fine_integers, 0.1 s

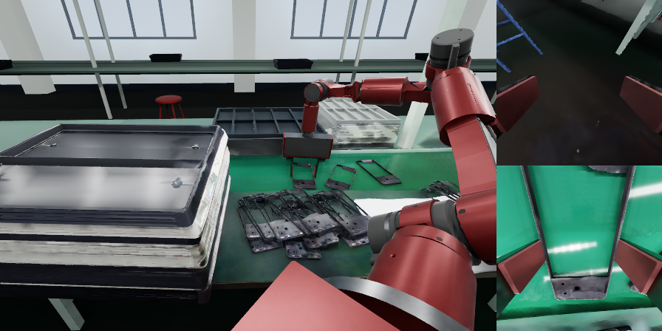R 410 -721 2, -1 0 -100, -81 -58 1, 77. L 575 406 -357, 75 -2 -66, -2 -100 1, 91. Base. Head -48 30. Camera 67 -39 457, 58 -64 -50, -74 -67 0
41039,-72071,175,27914,-14331,-96,7662,57467,40611,-35698,28496,-212,12941,9146,0,0,0,-8372,5227

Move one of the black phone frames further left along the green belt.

41041,-72071,187,27927,-14317,-100,7016,57481,40612,-35709,28515,-234,12933,9139,0,0,1,-8372,5226
